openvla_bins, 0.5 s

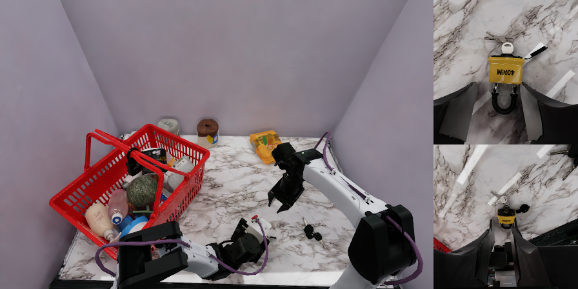R 213 217 758, 2 62 78, 71 54 -45, 30. L 133 343 790, 57 -16 80, 74 52 -42, 63. Camera 826, 1 -70 -72

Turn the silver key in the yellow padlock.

128 128 128 128 128 128 74 114 119 93 129 131 128 156
